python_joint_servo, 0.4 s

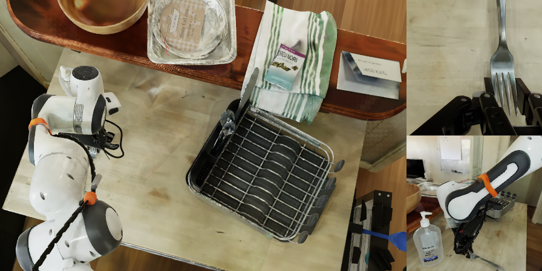R joints 43 52 -21 -84 29 112 14, 538 325 32, -36 3 -93, 5 100 1, 24. Camera 221 -96 1518, 28 6 -96, 22 -98 0
arm.servo_j([0.752, 0.903, -0.361, -1.467, 0.503, 1.959, 0.236])
arm.gripper.move(0.024)

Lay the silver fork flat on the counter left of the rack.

arm.servo_j([0.757, 0.940, -0.365, -1.445, 0.509, 1.987, 0.257])
arm.gripper.move(0.000)
